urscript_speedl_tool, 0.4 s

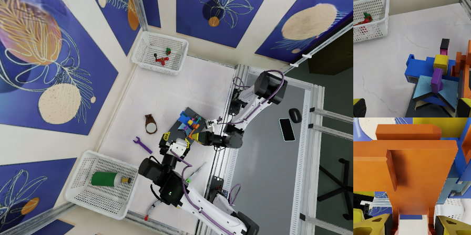R 81 650 52, -99 2 15, 2 100 0, 31. L -2 579 45, 26 40 88, 92 16 -35, 71. Camera 847, -1 97 23, 100 1 0

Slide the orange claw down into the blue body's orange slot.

speedl(in_tool([0.002, 0.013, 0.003, 0.00, 0.00, 0.00]), a=5) # right
rq_move(255) # right
speedl(in_tool([0.000, 0.000, 0.000, 0.00, 0.00, 0.00]), a=5) # left
rq_move(62) # left
